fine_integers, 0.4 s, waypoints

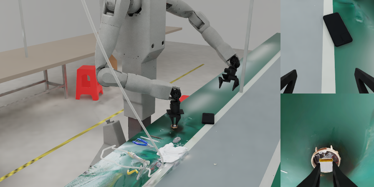R 291 -33 24, 0 1 -100, 81 58 1, 18. L 455 403 175, 3 -71 -70, -100 -3 -1, 89. Base. Camera 1112 -1622 879, -53 78 -34, 83 56 0
29089,-3267,2400,14344,27938,117,1801,45547,40337,17468,17859,-17427,7532,8935,0,0,0

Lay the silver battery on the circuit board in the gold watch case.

28965,-3291,2346,14368,27946,20,2986,45559,40329,17485,17855,-17426,7540,9000,0,0,-1
